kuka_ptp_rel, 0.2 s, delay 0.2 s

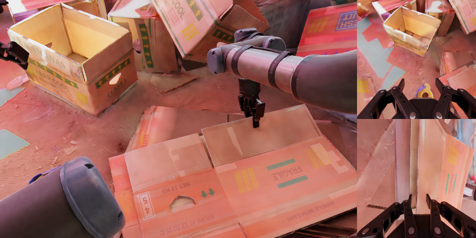R joints -63 -116 -87 -92 91 93, 523 -259 111, -38 -18 -91, -83 -37 43, 44. L joints -45 -54 -111 -85 70 42, 378 443 415, 48 -1 -88, -2 -100 0, 87. Camera -263 -51 867, 72 5 -69, 7 -100 0

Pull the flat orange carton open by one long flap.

R: PTP_REL {A1 0.08, A2 3.82, A3 -2.07, A4 -1.76, A5 0.04, A6 0.08}
R: GRIP(44.1)
